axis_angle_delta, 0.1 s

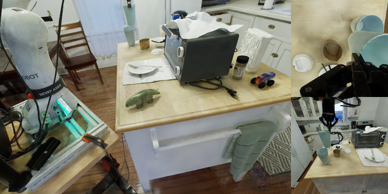R 696 248 296, 6 10 -99, 59 80 11, 2. Camera -43 -640 396, 51 59 -62, 69 -71 -11

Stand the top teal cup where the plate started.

position: -3.0 -4.6 -0.4; rotation: 0.58 -0.42 0.69 2.1; gripper: 0.0
